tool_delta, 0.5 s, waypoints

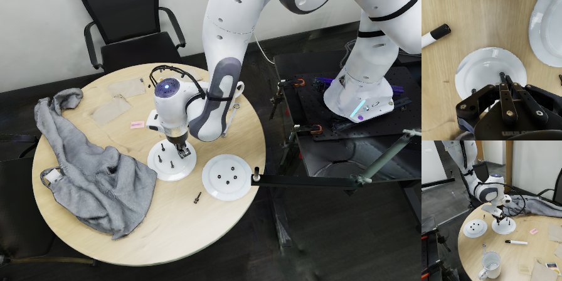R -111 869 494, 2 100 0, 53 -1 -85, 7. Camera 925, 0 85 53, 100 0 0

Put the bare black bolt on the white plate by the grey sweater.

R499500501500499499493
